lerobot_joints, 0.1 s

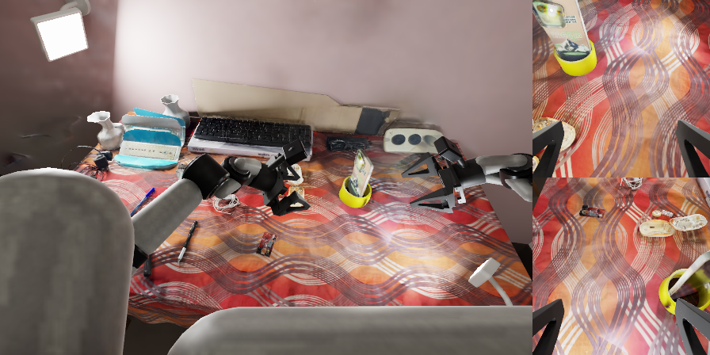R joints 5 61 10 -101 24 -3 -83, 476 -287 200, 13 81 -57, 99 -15 0, 89. L joints -8 38 -29 -124 5 34 -52, 471 -23 198, 13 -80 -58, -99 -16 0, 89. Torso joints 686. Base. Camera 66 58 667, 69 0 -72, 0 -100 0
{"right_j1.pos": 5.5, "right_j2.pos": 61.1, "right_j3.pos": 9.7, "right_j4.pos": -101.1, "right_j5.pos": 24.3, "right_j6.pos": -2.8, "right_j7.pos": -82.9, "right_grip.pos": 99, "left_j1.pos": -8.0, "left_j2.pos": 38.1, "left_j3.pos": -28.6, "left_j4.pos": -124.4, "left_j5.pos": 5.0, "left_j6.pos": 34.2, "left_j7.pos": -51.6, "left_grip.pos": 99, "t1.pos": 685.5, "forward.pos": 0.0, "left.pos": 0.0, "turn_left.pos": 0.0}

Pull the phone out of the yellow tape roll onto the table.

{"right_j1.pos": 5.5, "right_j2.pos": 61.1, "right_j3.pos": 9.7, "right_j4.pos": -101.1, "right_j5.pos": 24.2, "right_j6.pos": -2.8, "right_j7.pos": -82.9, "right_grip.pos": 99, "left_j1.pos": -8.0, "left_j2.pos": 38.1, "left_j3.pos": -28.6, "left_j4.pos": -124.4, "left_j5.pos": 5.0, "left_j6.pos": 34.3, "left_j7.pos": -51.6, "left_grip.pos": 99, "t1.pos": 685.5, "forward.pos": 8.5, "left.pos": -4.4, "turn_left.pos": 0.1}
